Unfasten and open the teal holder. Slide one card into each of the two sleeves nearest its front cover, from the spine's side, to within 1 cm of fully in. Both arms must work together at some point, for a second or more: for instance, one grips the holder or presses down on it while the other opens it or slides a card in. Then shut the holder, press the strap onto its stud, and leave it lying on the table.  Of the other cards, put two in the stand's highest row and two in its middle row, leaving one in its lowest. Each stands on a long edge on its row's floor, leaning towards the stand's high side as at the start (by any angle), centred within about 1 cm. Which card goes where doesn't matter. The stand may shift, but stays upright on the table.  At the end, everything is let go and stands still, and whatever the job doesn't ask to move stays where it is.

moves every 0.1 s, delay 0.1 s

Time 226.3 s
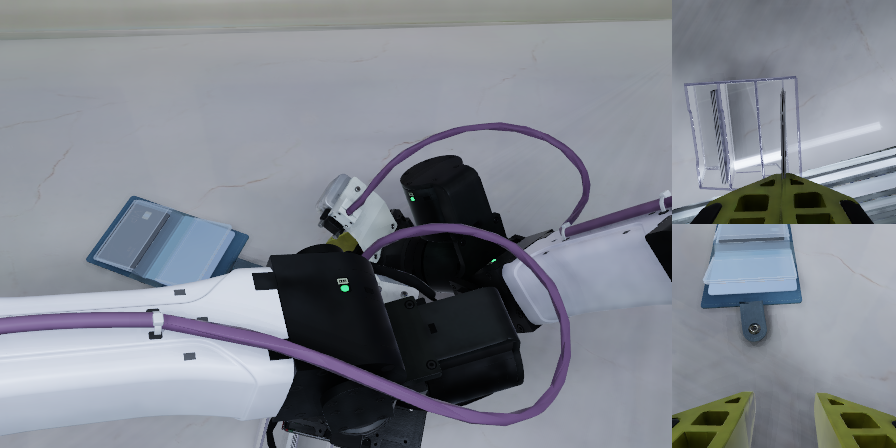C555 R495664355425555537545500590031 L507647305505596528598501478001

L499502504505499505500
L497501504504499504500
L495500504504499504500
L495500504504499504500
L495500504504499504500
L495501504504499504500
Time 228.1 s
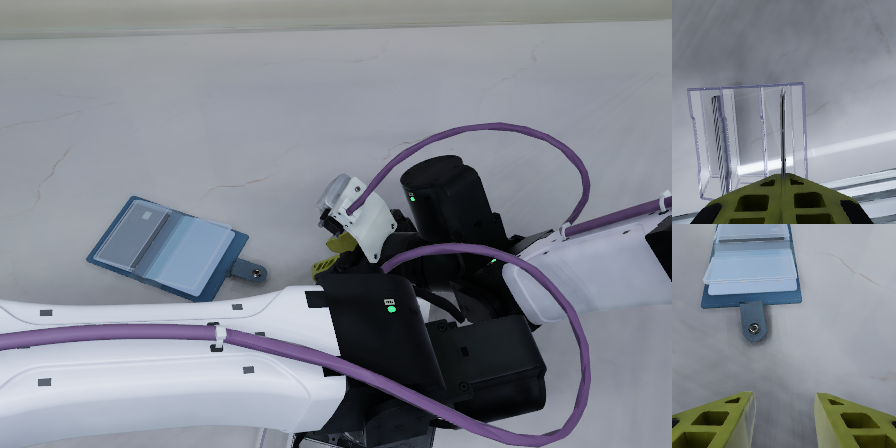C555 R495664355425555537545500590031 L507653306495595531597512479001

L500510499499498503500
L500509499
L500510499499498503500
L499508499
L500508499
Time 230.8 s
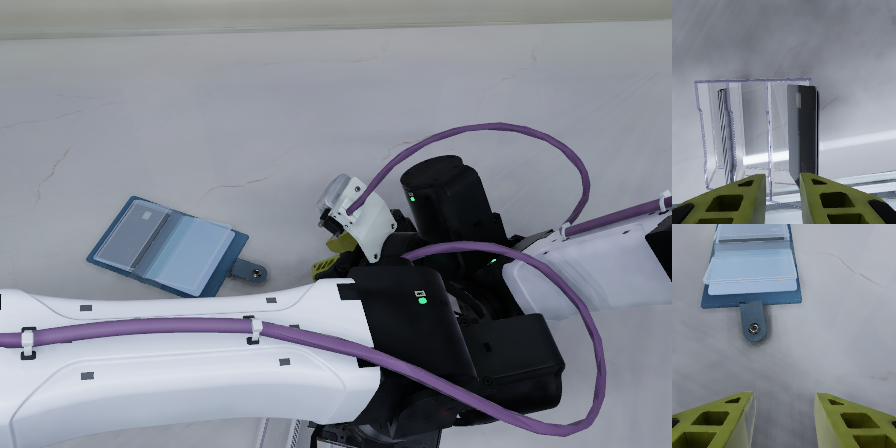C555 R495664355425555537545500590031 L505650306492596528597514482020

L500492500488504472500
L509500498487506470500
L514500499488507467500
L517496499489507465500
L519493499489507463500
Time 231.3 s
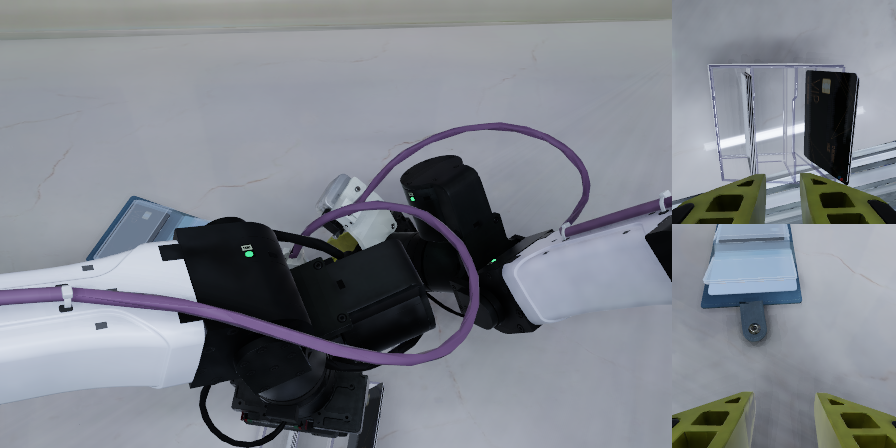C555 R495664355425555537545500590031 L497650306515598515598488484020

L521491500490508462500
L521491500491508462500
L521488500492508462500
L522485500492509461500
L522483500493509460500
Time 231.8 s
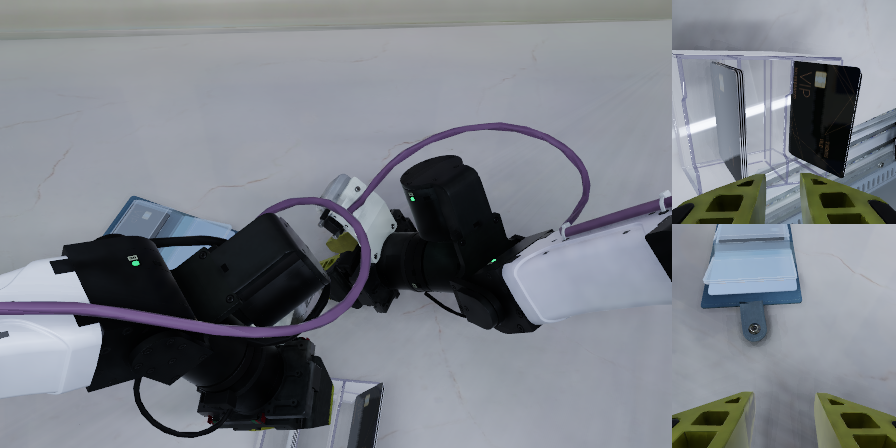C555 R495664355425555537545500590031 L496654305544590501589456490020

L521482500494509460500
L519481499496509460500
L518480501500509467500
L517479502503508474500
L516479503506508479500
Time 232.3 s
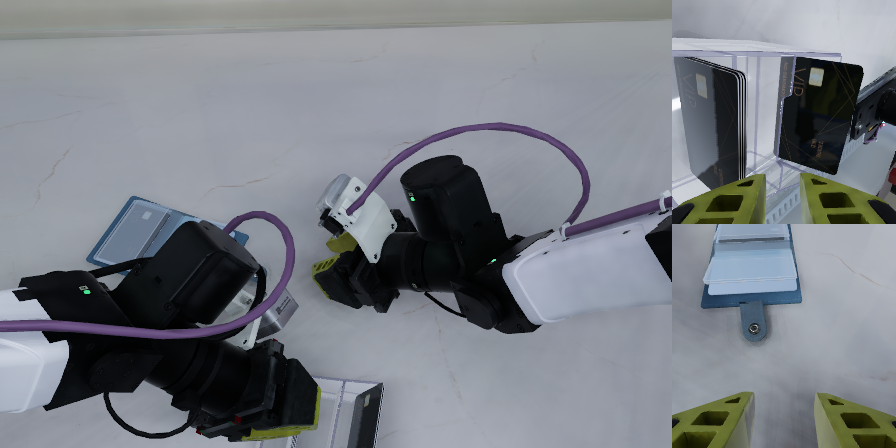C555 R495664355425555537545500590031 L497658305569572491572431498020

L512484503506507483500
L507490502505506486500
L506492502505505488500
L506493502505505489500
L506491502505505489500
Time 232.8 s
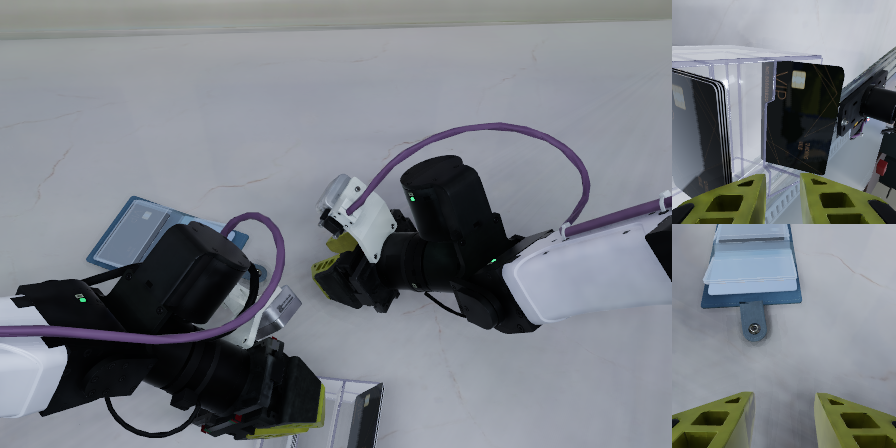C555 R495664355425555537545500590031 L497658305573568490568427496020

L507490502505505489500
L507489502505505490500
L507489501505505490500
L506489501504505490500
L506489502504505490500
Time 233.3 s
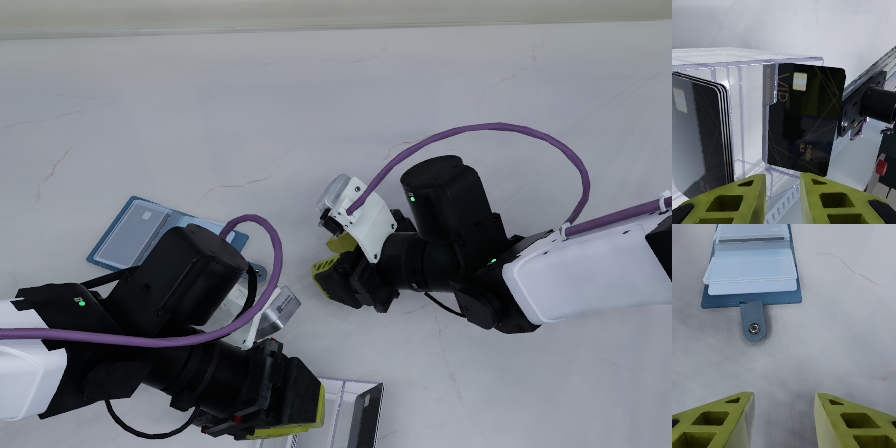C555 R495664355425555537545500590031 L497658306574567491567426495020

L506489502504505491500
L506490501504504493500
L505493500503503495500
L503496500502501497500
L501497501
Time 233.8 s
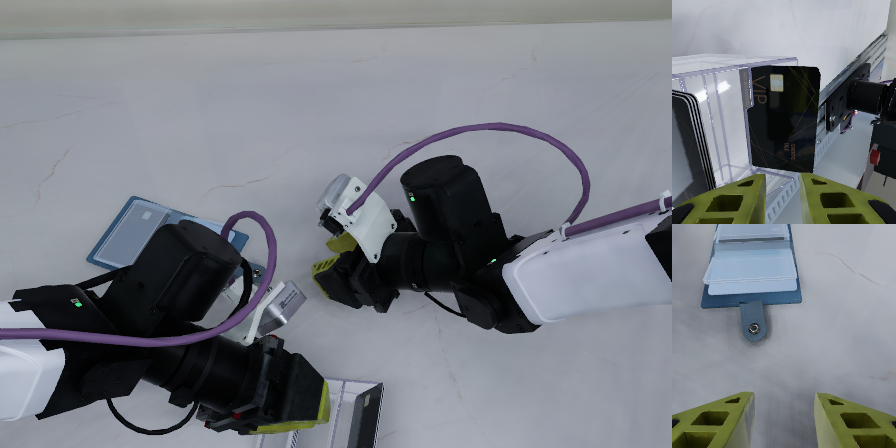C555 R495664355425555537545500590031 L499656306578562489561421490020

hold
hold
hold
hold
L501503501500501502479
L503507501500502503479
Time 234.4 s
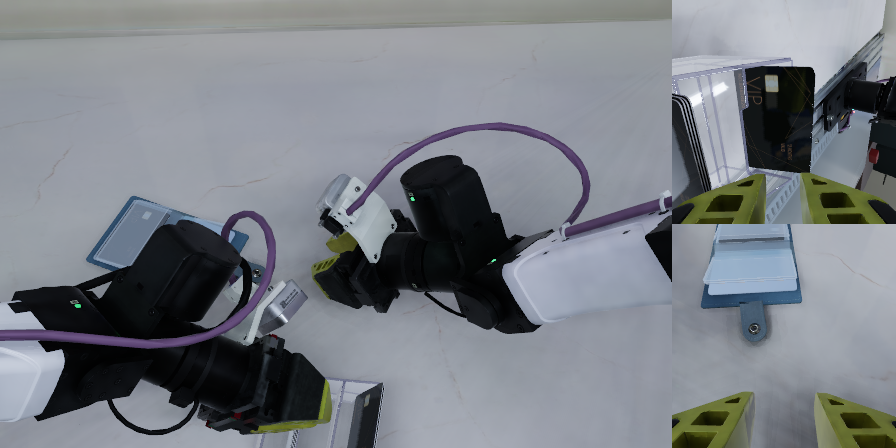C555 R495664355425555537545500590031 L499656306579561489560421489013

L505512501500503504494
L507515501499504505500
L506513502500503504500
L504508504501502503500
L500506504
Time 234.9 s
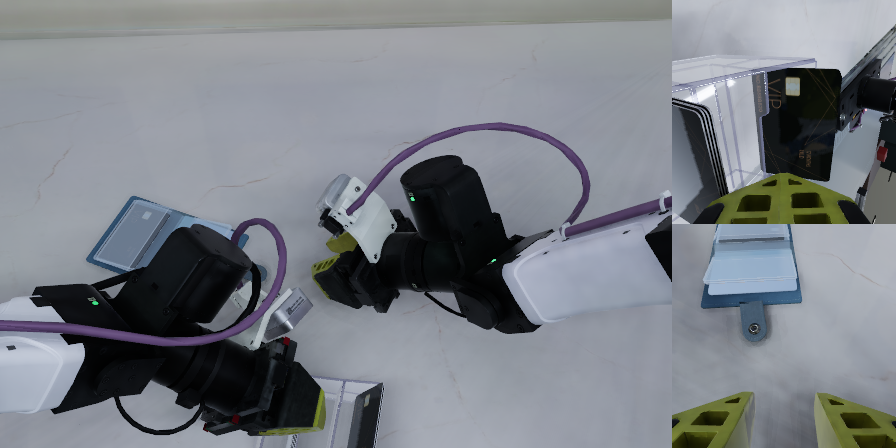C555 R495664355425555537545500590031 L499660306576564487563423489000

L497506505
L495509504
L493511504500500503500
L491513502500500504500
L490516500499500504500
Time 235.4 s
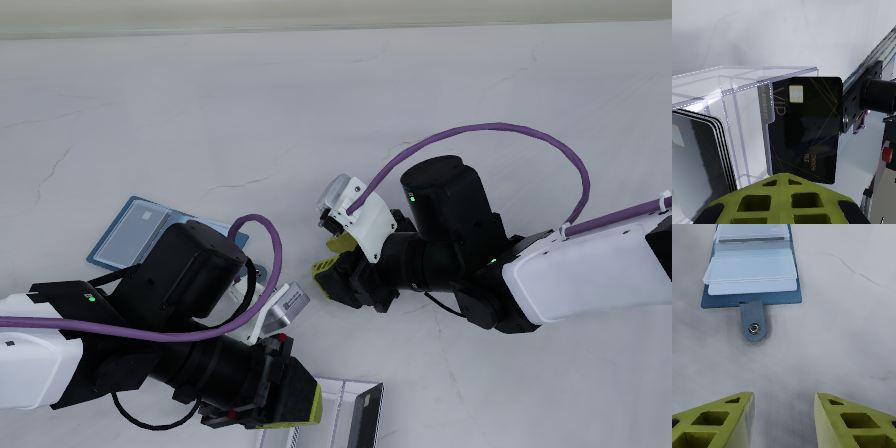C555 R495664355425555537545500590031 L498660308576564489562423485000

L488515499499499504500
L488513500499498503500
L488508501500498502500
L485505502501496502500
L483505503502496502500
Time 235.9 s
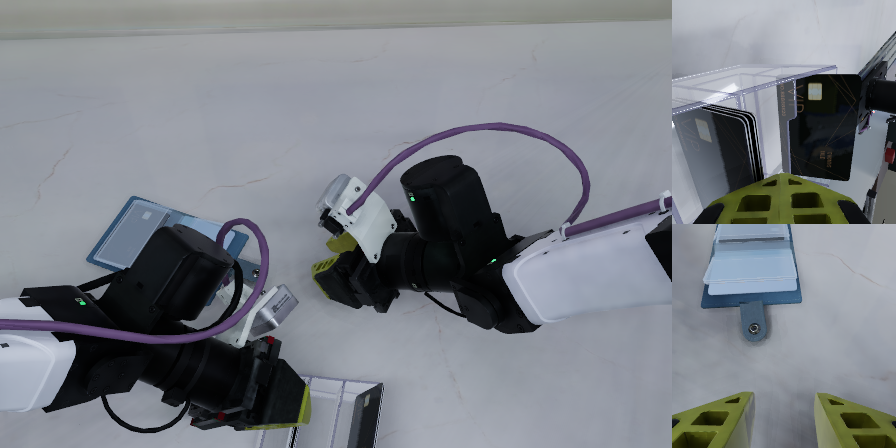C555 R495664355425555537545500590031 L495662308577564490562423486000

L482506502502496502500
L483506503502496502500
L484506502502496502500
L487499502502496501500
L490494501502495500500
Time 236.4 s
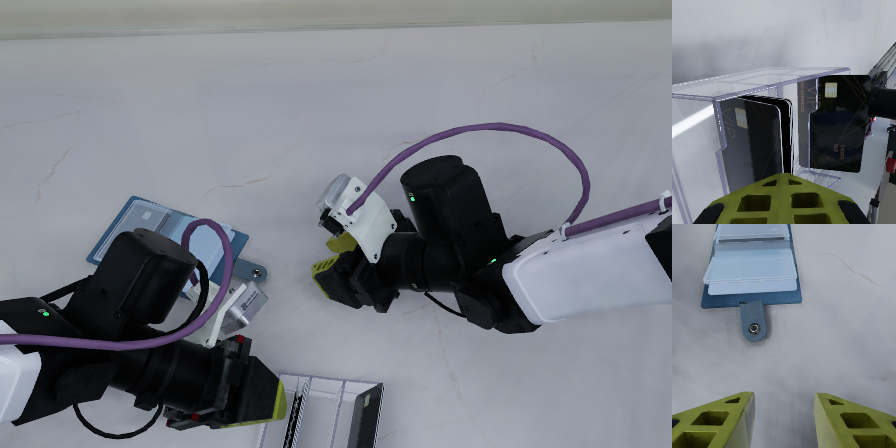C555 R495664355425555537545500590031 L490662309578563496562423486000

L494486500502495498500
L495483499501494497500
L496491499498494499500
L495500498496495501500
L495508498494496503500
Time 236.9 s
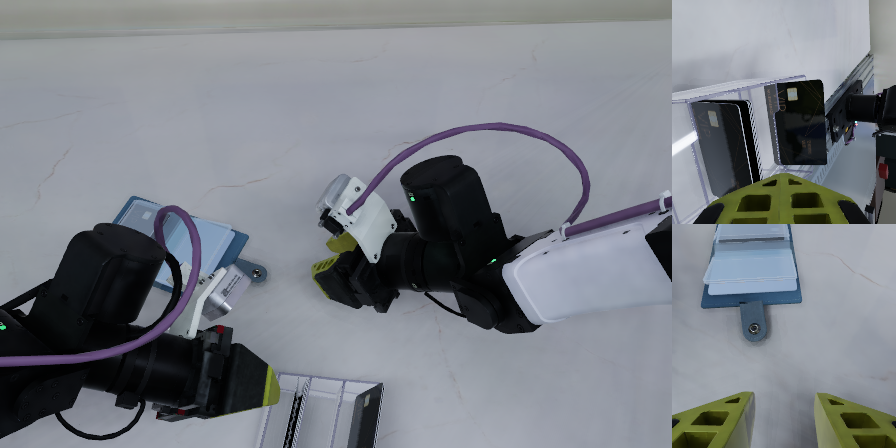C555 R495664355425555537545500590031 L489654310582557503556419481000

L495509499494496504500
L496507500495496504500
L496507499495497504500
L497507500496497503500
L498505501498498503500
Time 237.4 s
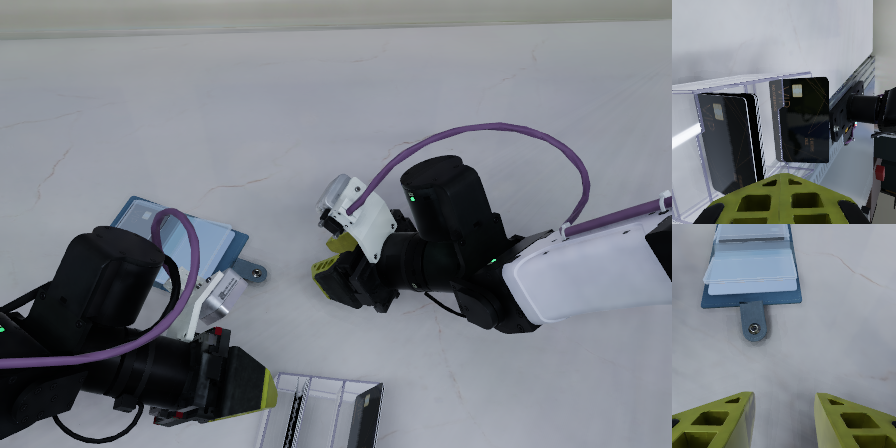C555 R495664355425555537545500590031 L488655310582558503557420485000

L498504501
L499503501
L500502501
hold
hold
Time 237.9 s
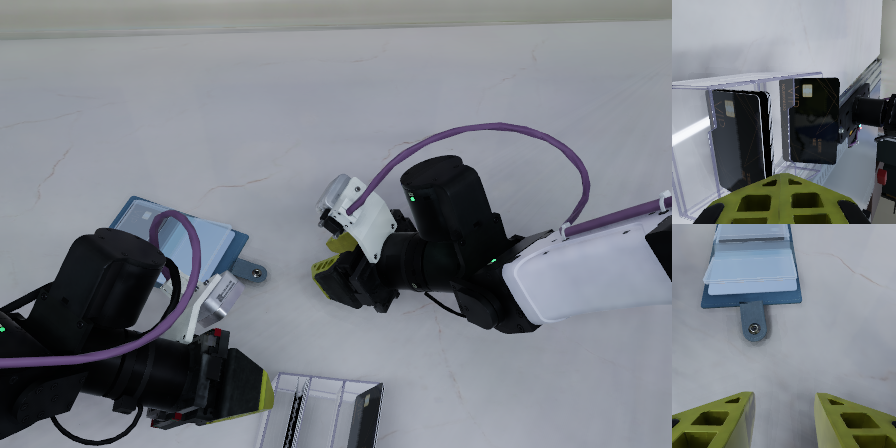C555 R495664355425555537545500590031 L487656310580560503560421487000

hold
L501498500
L501498500
L501498500
hold
L501498500
L501498500
L512500497497503500500
L522501495494506502500
L531501494492507502500
L534499493493507502500
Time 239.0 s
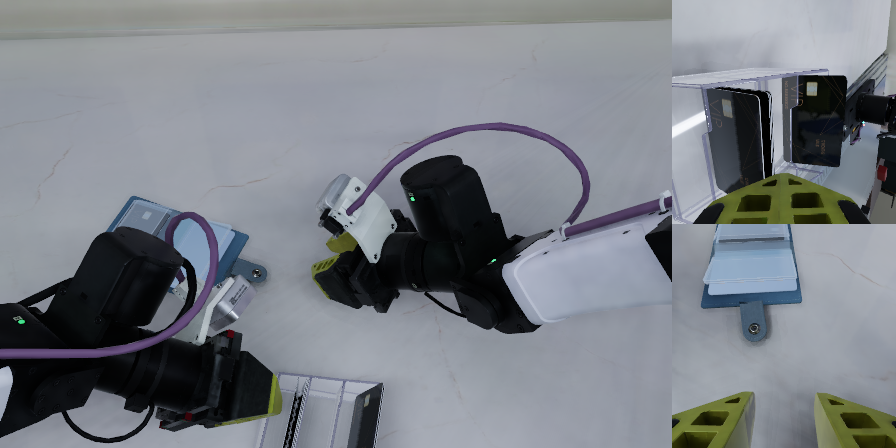C555 R495664355425555537545500590031 L491658309579562498561422489000

L529502494494506502500
L524506496495506503500
L514507500497503502500
L506506500
L499504500
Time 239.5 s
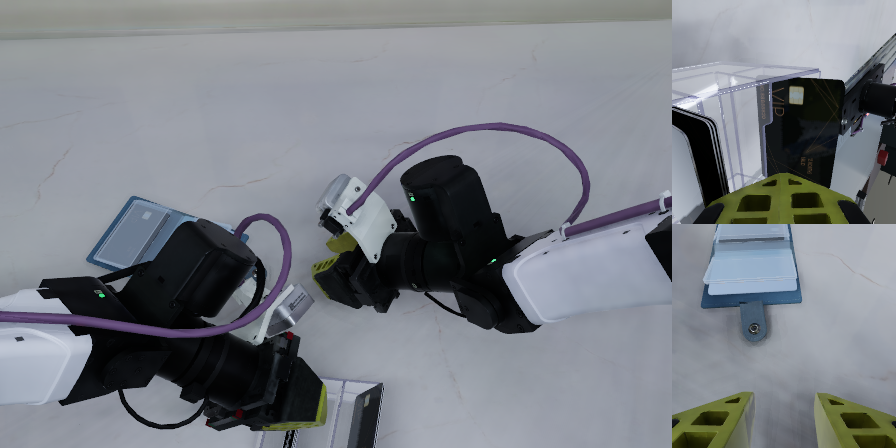C555 R495664355425555537545500590031 L499661307575565487564424491000

L496504501501500500500
L493507501
L491510500501501501500
L488512501
L488513501502501501500
L487511499
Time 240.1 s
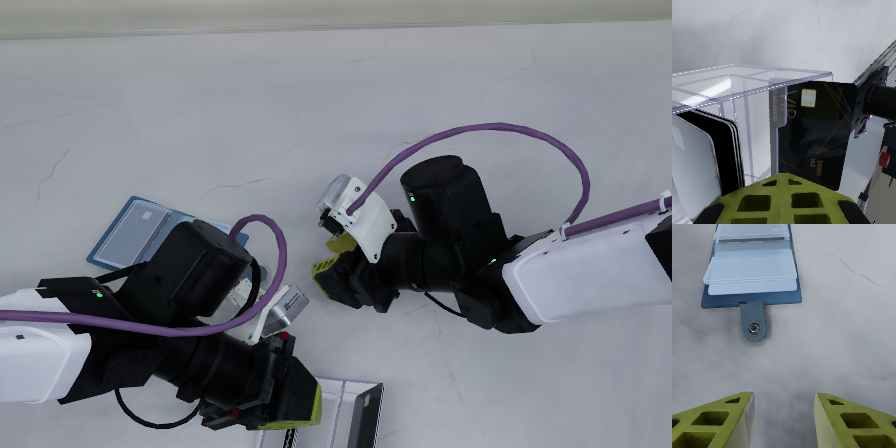C555 R495664355425555537545500590031 L498662308575565488565424491000

L486510498502500501500
L483508499503499501500
L480506500504497501500
L479507500504497501500
L480507500504497501500
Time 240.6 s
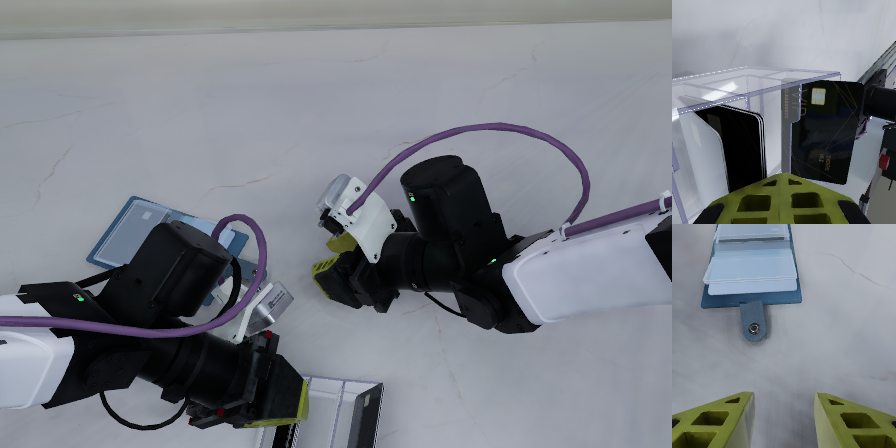C555 R495664355425555537545500590031 L494662309576564491564424491000

L481506500504498500500
L482505500505498500500
L485497500505497498500
L488491499506497497500
L493482499506496495500
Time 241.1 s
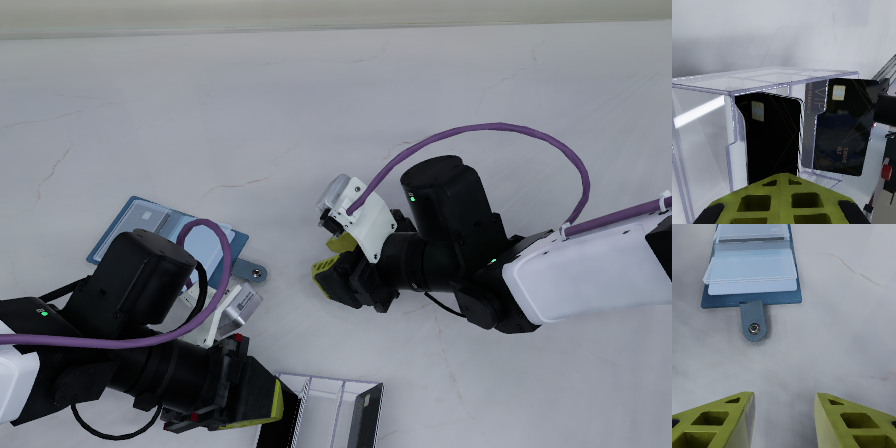C555 R495664355425555537545500590031 L489662310577564497564423492000

L495479499505496494500
L496487498501496496500
L495497498499497499500
L495505497497498501500
L495506497498498501500
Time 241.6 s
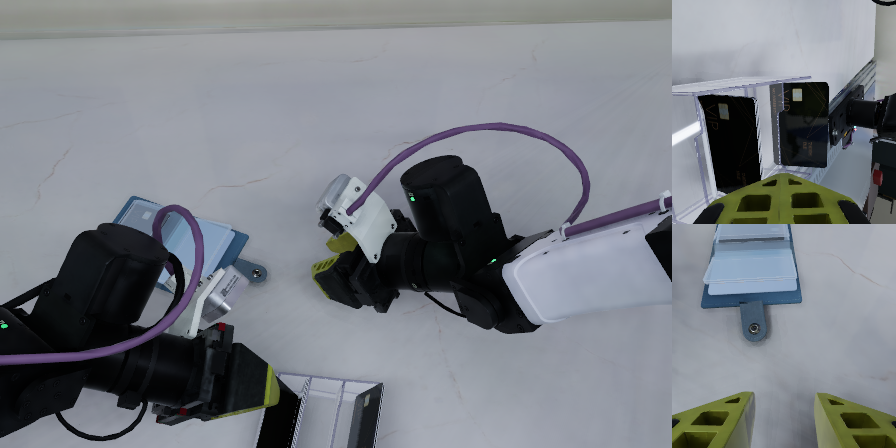C555 R495664355425555537545500590031 L489654310581559504559420488000

L495506497
L495506497
L496503499
hold
hold
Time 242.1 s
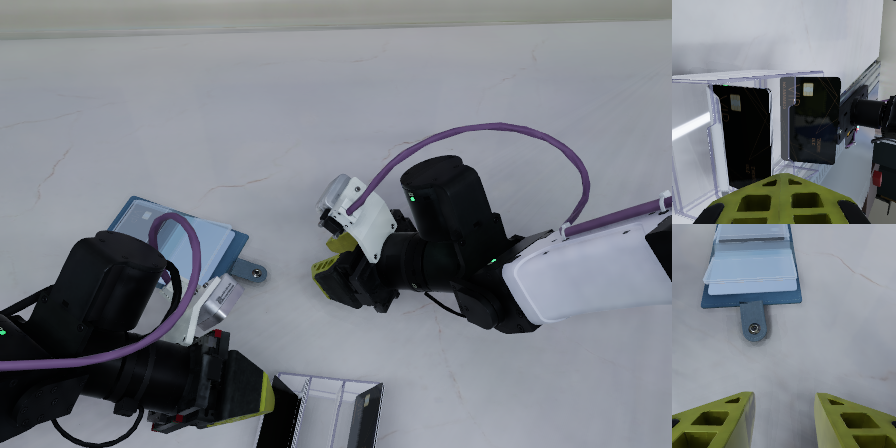C555 R495664355425555537545500590031 L488656309580559504559420490000

hold
hold
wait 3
L500500500506505498540
L499500501513509496540
L500499501520513494540
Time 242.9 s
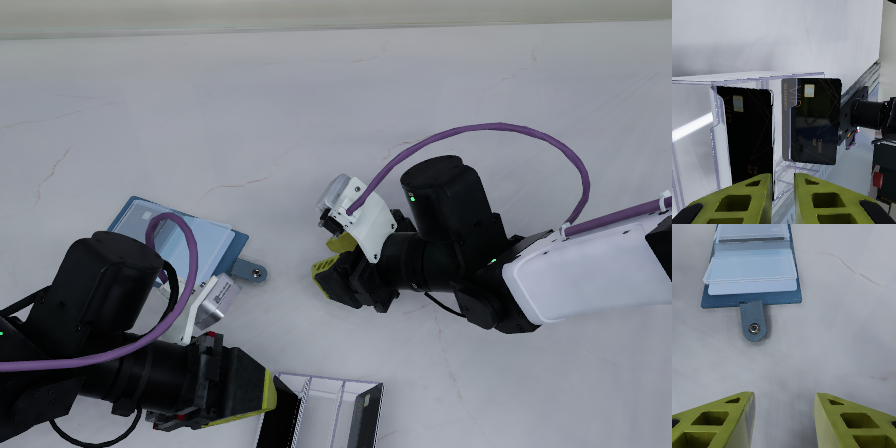C555 R495664355425555537545500590031 L487657310580560504560421489027

L502495500524517492540
L505491500526520490540
L505490500528521489529
L505490499528521489513
L505492497528522489505
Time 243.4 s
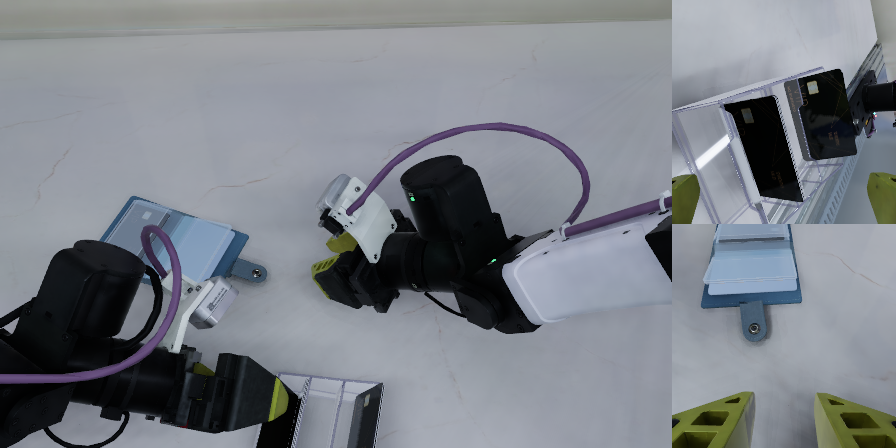C555 R495664355425555537545500590031 L485658310583555506553424463092

L505492497528522489500
L505493497528522489500
L505494497527522490500
L505494497527522490500
L504494496527522490500
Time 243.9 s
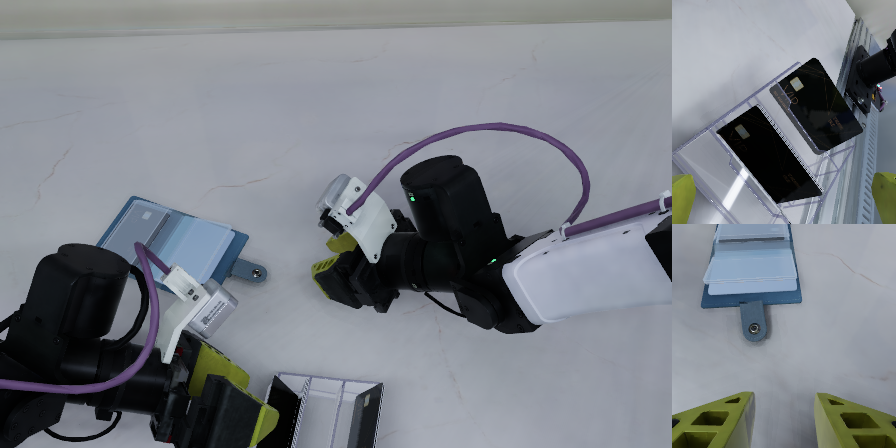C555 R495664355425555537545500590031 L485658311588547504537436433094

L504494495527522489500
L503495494527522489500
L503495494527522489500
L503495494527522489500
L503495494527522489500
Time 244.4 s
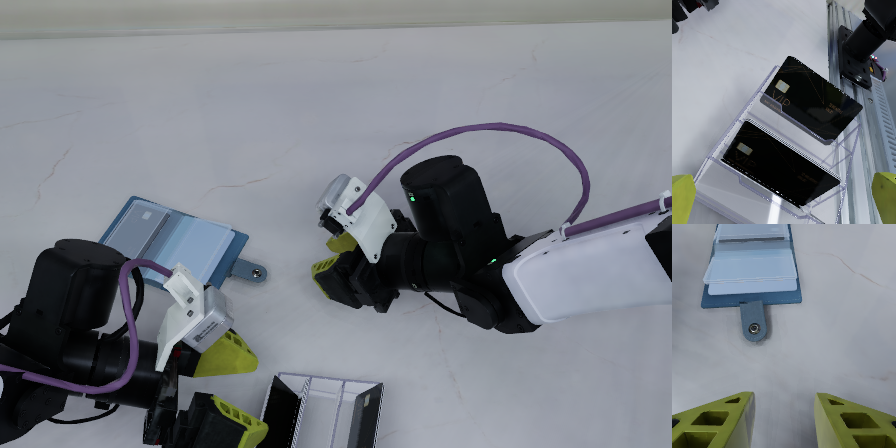C555 R495664355425555537545500590031 L484658311592540498517456412094

L503494494527522489500
L504492496528521489500
L504490497528521488500
L504491498526521489500
L504495496518516491500
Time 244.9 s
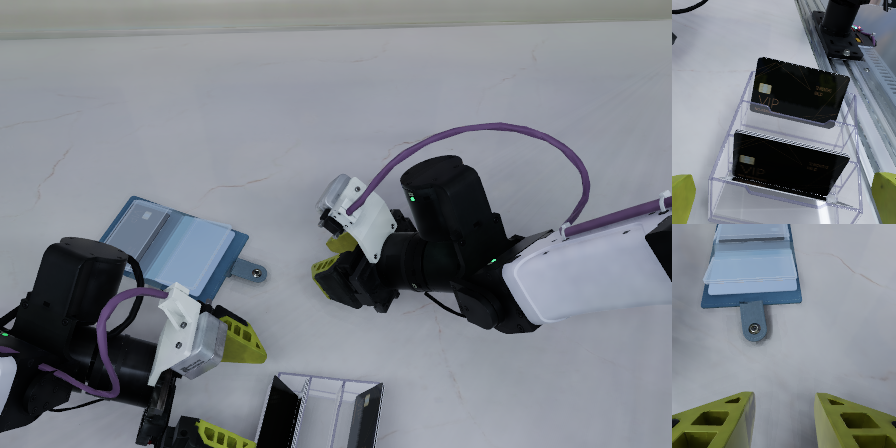C555 R495664355425555537545500590031 L484658311593535490494489401094

L505499495511510492500
L505502493505506493500
L506504493502504493500
L506503493501503494500
L506499495500503495500
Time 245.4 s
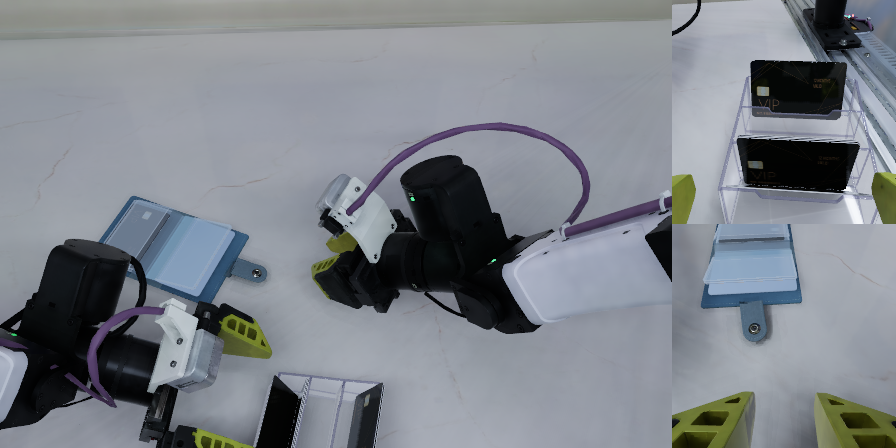C555 R495664355425555537545500590031 L484661311594533490490500401094

L505496495500504495500
L505497495499504496500
L504499493497504497500
L504500491496505498500
L503499492497504498500
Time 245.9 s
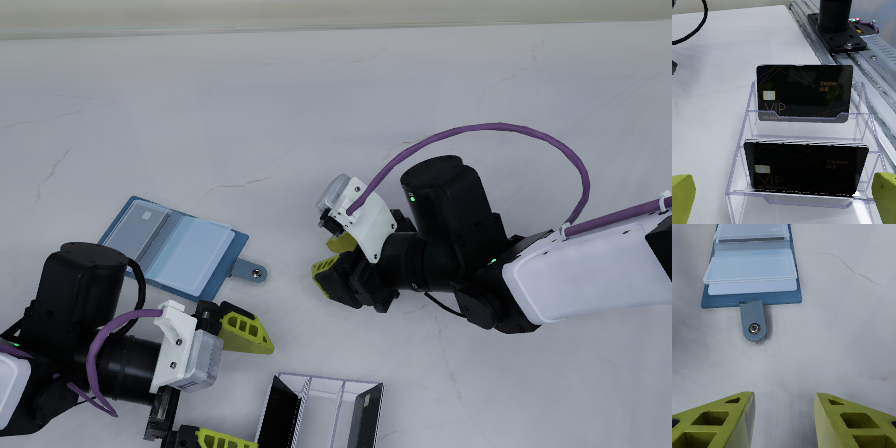C555 R495664355425555537545500590031 L485660312595530491490502401094

L502498494498503498500
L501498497
hold
hold
hold
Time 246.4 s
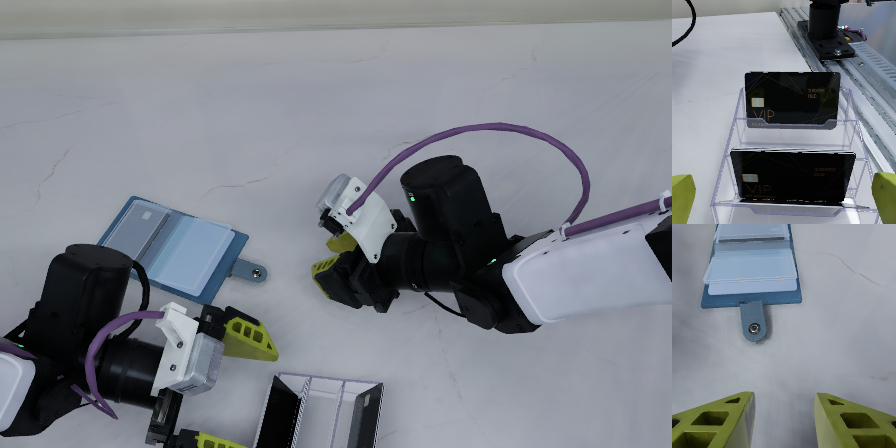C555 R495664355425555537545500590031 L486660310595528488487500401094

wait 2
L499503498
L498505495500501501500
L497506495
L497506496
L498509496501501502500
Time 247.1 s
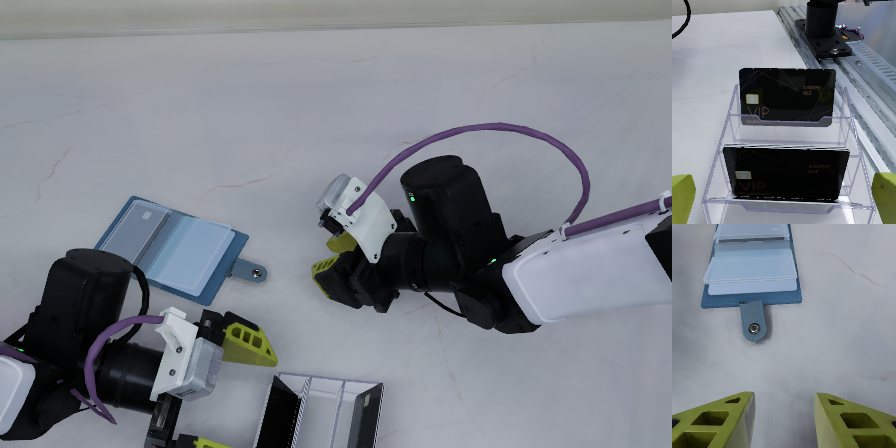C555 R495664355425555537545500590031 L486661309595528487487499401094

L498510497501502502500
L499510499502502502500
L500510500502502502500
L500508501
L500504502
